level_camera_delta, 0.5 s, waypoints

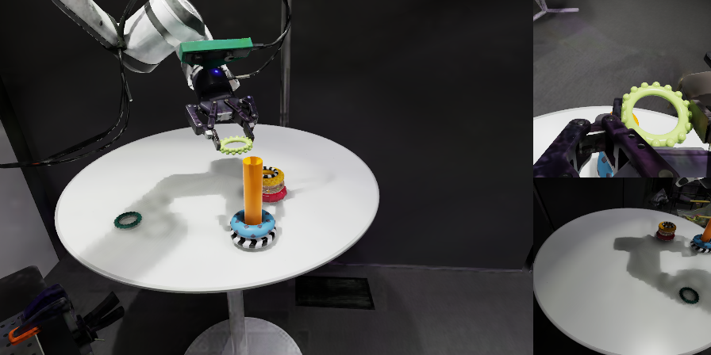R -62 247 585, 37 54 -76, -90 1 -43, 65. Camera 482, 0 49 87, 100 1 0

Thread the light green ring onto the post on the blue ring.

R531516505498501501481
